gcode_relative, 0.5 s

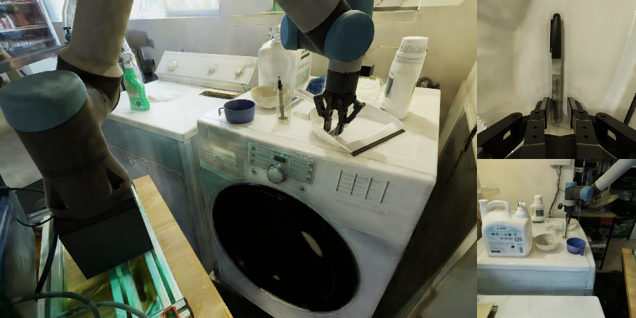R 605 -91 29, 0 0 -100, 27 -96 0, 24. Camera 77 -495 337, 40 74 -54, 86 -51 -5

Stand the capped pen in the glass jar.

G91 G1 X0.2 Y-0.1 Z0.4 A-0.1 B0.1 C-0.4 S0.0
